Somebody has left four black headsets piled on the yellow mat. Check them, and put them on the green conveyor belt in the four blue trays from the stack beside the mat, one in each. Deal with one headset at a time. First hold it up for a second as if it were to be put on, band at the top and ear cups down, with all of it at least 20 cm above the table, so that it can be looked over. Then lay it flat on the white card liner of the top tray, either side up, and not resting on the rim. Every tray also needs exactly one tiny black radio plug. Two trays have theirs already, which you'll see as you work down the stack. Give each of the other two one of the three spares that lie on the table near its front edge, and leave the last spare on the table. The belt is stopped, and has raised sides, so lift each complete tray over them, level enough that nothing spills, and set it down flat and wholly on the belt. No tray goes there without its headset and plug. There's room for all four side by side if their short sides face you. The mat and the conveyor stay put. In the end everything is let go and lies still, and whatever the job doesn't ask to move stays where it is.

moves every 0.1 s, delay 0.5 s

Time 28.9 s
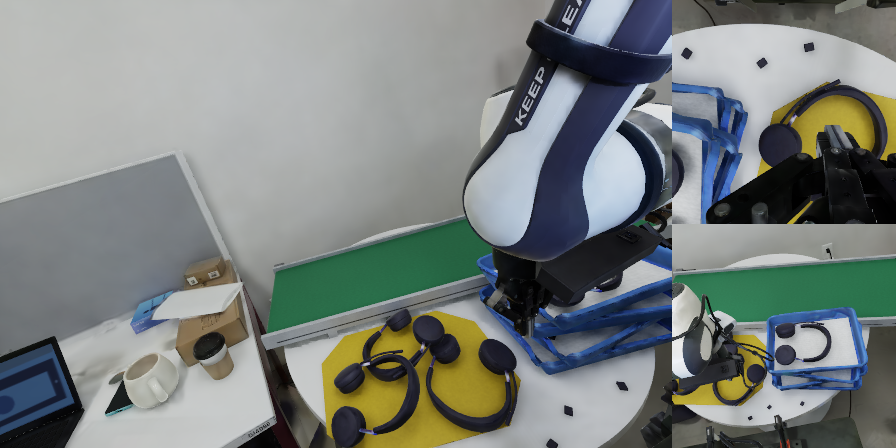C523 R548597334501600499406500465000e571446261

R505547488500494501519
R504552488500494501510
R501550489500496502500
R498552487500497504500
R497553486499497505500
R496551487499497504500e467536578
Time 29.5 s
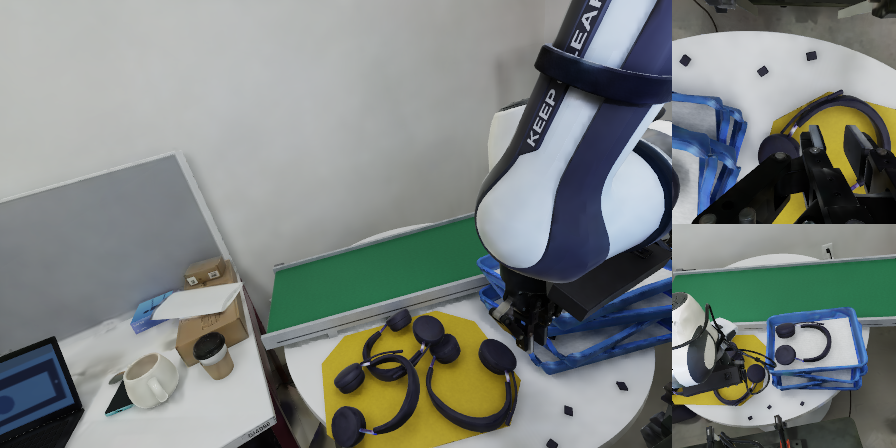C523 R550602331502600499407501462028e571447265

R495543491499498503500e462532562
R497540493e449534553
R499536496499498500500
R501532497
R502528499
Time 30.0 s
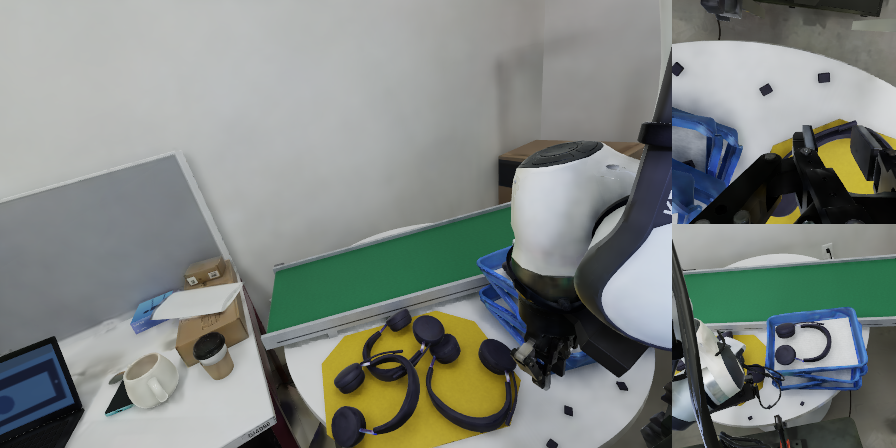C523 R553615327501600501411502455033e573451285

R502524500500499500500
R502521500e463527520
R502519501e465526517
R502518500501500500500
R502518500
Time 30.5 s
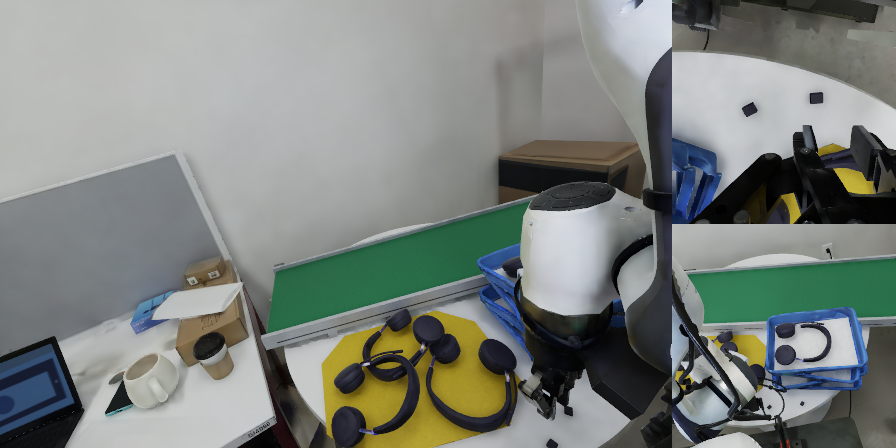C523 R552625323500600500412499452033e561459299

R502516500
R502513501
R502510503
R501507504
R501506504
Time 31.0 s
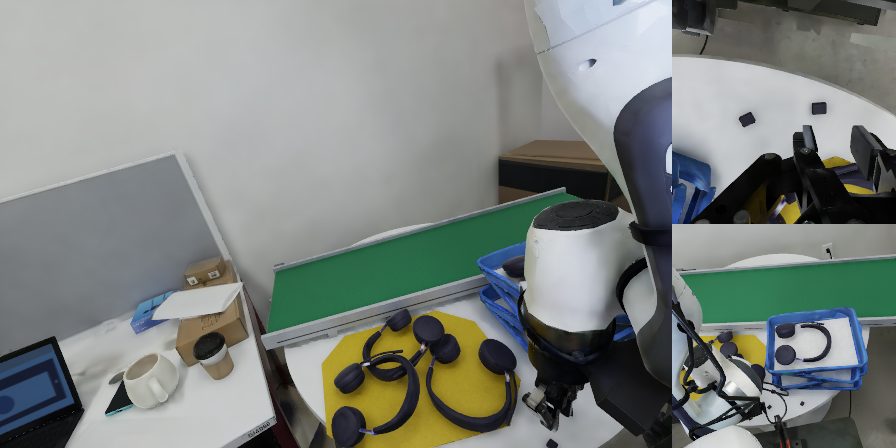C523 R553630322500600500413500451033e553464304

R500505502
R500504501
R500503500
hold
hold
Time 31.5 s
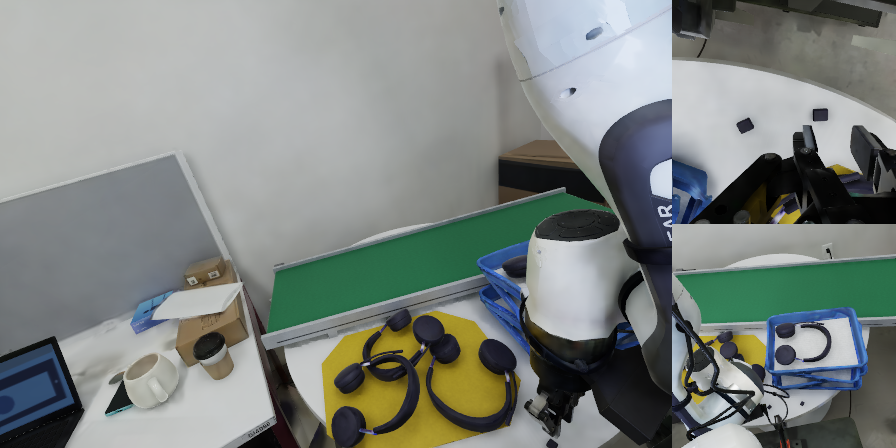C523 R553633321500600500413500451033e548468306

hold
R500498499
R499498499
R499498499
R499498499
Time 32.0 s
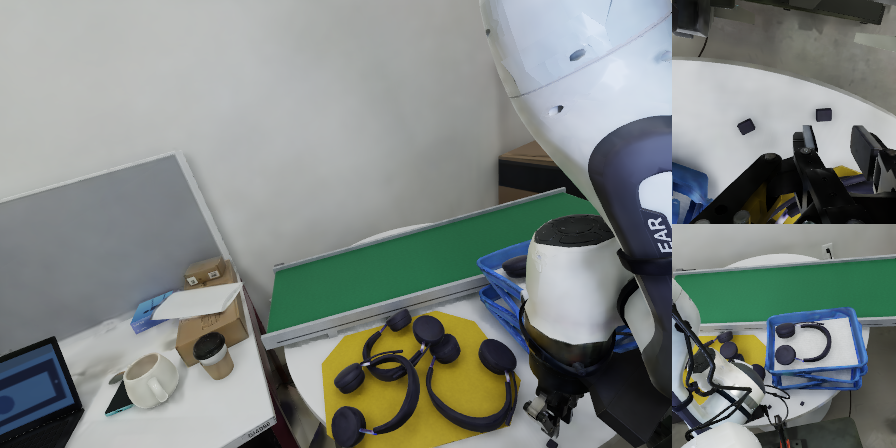C523 R553634322500600500413500451033e545470307

R500498499
R500498500
R500498500
R499508500
R499516500
R499522500500501500500
R501522500
R500524500
R499524500
R499523501
R499522501500501499500e488523512
